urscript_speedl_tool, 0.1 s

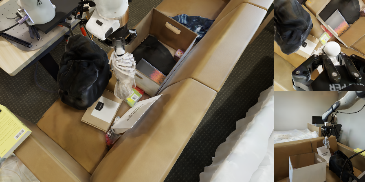R -69 533 460, 0 99 17, 99 -2 13, 27. Camera 1029, 0 89 45, 100 0 0

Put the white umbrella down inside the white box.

speedl(in_tool([0.186, 0.208, 0.031, -0.03, 0.15, 0.23]), a=5)
rq_move(255)
